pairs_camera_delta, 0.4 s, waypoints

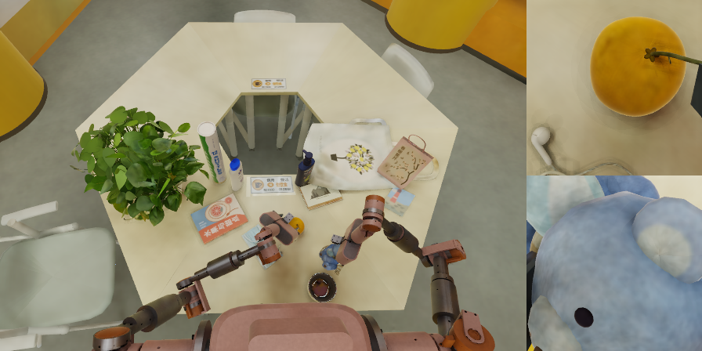R 286 277 1083, -7 47 88, 46 -77 44, 56. L 103 196 1204, 37 2 93, 73 61 -30, 78. Camera 1258, 1 -46 -89

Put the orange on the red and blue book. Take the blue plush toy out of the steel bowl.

R: position x=+14 y=-12 z=+72 rotation rx=+0.5 ry=-0.5 rz=-8.2 grip=-5 | L: grip=+1
